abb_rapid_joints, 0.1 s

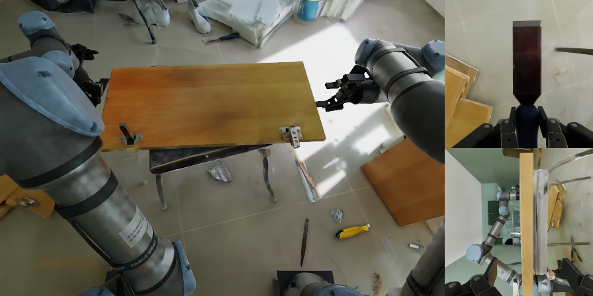R joints -107 -137 -66 -156 156 -90, 571 -313 469, -11 99 -1, -1 -1 -100, 87. L joints -59 -124 -84 -62 90 34, 657 481 337, 0 1 -100, -7 -100 -1, 34. Camera 104 2 1027, 45 -1 -89, 0 -100 1
T_ROB_R: MoveAbsJ [-107.3,-136.8,-66.3,-156.5,156.1,-89.8], vmax, fine, tool0;
T_ROB_R: g_MoveTo 87.1;
T_ROB_L: MoveAbsJ [-59.4,-123.6,-84.3,-61.8,90.2,33.9], vmax, fine, tool0;
T_ROB_L: g_MoveTo 33.9;

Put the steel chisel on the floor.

T_ROB_R: g_MoveTo 87.2;
T_ROB_L: MoveAbsJ [-58.2,-134.0,-87.3,-48.9,90.1,37.0], vmax, fine, tool0;
T_ROB_L: g_MoveTo 0.0;
